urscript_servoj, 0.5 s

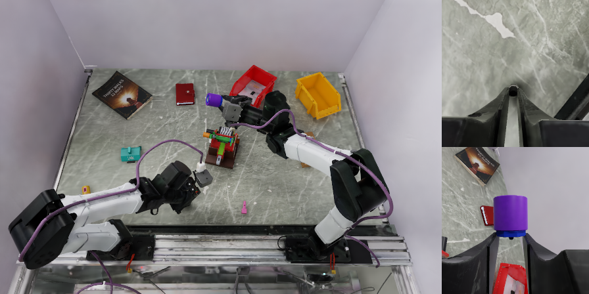R joints 30 93 56 32 -33 -54, 397 0 240, 46 89 -7, 57 -24 79, 32. L joints -50 66 25 -14 5 7, 150 107 23, 31 -50 -81, -85 -53 1, 11. Camera -200 28 953, 52 -3 -85, 0 -100 3
servoj([0.5198, 1.6286, 0.9785, 0.5663, -0.5738, -0.9511]) # right
rq_move(165) # right
servoj([-0.8655, 1.1465, 0.4369, -0.2472, 0.0807, 0.1206]) # left
rq_move(223) # left

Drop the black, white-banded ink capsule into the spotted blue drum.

rq_move(255) # right
servoj([-0.8245, 0.9914, 0.7120, -0.6369, 0.1532, 0.0095]) # left
rq_move(255) # left
